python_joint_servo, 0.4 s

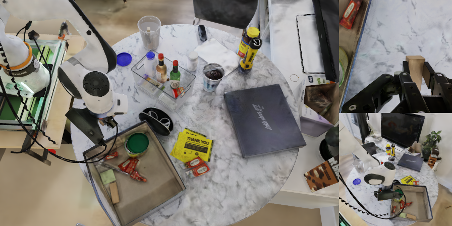R joints 2 13 -31 -145 14 143 -92, 330 -200 118, -21 13 -97, -74 63 25, 26. Camera 602 -595 974, -1 45 -89, 100 2 0
arm.servo_j([0.035, 0.225, -0.545, -2.538, 0.243, 2.493, -1.608])
arm.gripper.move(0.026)

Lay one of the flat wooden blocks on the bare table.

arm.servo_j([0.084, 0.193, -0.459, -2.689, 0.291, 2.648, -1.585])
arm.gripper.move(0.000)
